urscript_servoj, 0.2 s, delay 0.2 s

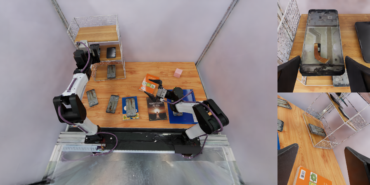R joints 25 90 29 75 -49 -32, 310 -40 232, 26 95 16, 67 -30 68, 84. L joints 8 96 78 8 1 0, 532 375 304, 98 11 -16, 11 -99 0, 76. Camera -114 11 864, 51 2 -86, 2 -100 -1
servoj([0.4349, 1.5683, 0.5034, 1.3077, -0.8499, -0.5538]) # right
rq_move(1) # right
servoj([0.1360, 1.6693, 1.3700, 0.1405, 0.0187, 0.0060]) # left
rq_move(24) # left

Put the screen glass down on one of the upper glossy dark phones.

rq_move(0) # right
servoj([0.1414, 1.7199, 1.3787, 0.1866, 0.0348, 0.0127]) # left
rq_move(68) # left
